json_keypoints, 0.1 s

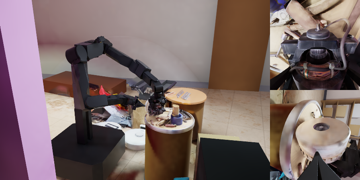R 451 30 88, 83 43 -35, 32 15 94, 0. L 562 30 89, -2 8 -100, -76 -65 -4, 84. Camera 1016 -1652 869, -34 88 -34, 93 36 0
{"right": {"points": [351.8, -21.7, 130.1, 448.2, 28.8, 78.6, 454.5, 31.9, 97.3]}, "left": {"points": [564.4, 21.0, 208.5, 522.6, -3.2, 87.1, 601.3, 64.0, 90.7]}}

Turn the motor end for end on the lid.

{"right": {"points": [367.4, -41.0, 137.9, 461.1, 11.7, 83.7, 467.6, 15.4, 102.2]}, "left": {"points": [567.5, 9.9, 216.0, 543.5, -9.8, 95.9, 585.1, 37.2, 96.3]}}
